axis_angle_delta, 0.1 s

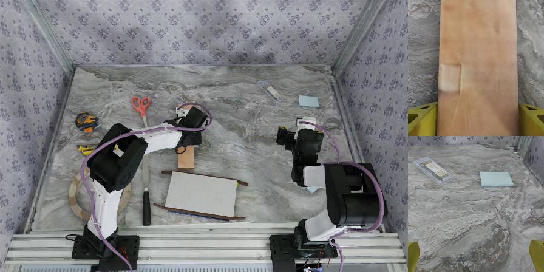R 377 -335 85, 88 -20 -43, -19 -98 8, 93. L 398 70 15, 51 3 -86, 4 -100 -1, 59. Camera -144 3 971, 49 0 -87, 0 -100 0

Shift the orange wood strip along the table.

right position: 0.0 0.0 0.0
left position: 0.5 -1.3 3.8; rotation: 0.68 0.70 0.21 0.2; gripper: 1.9
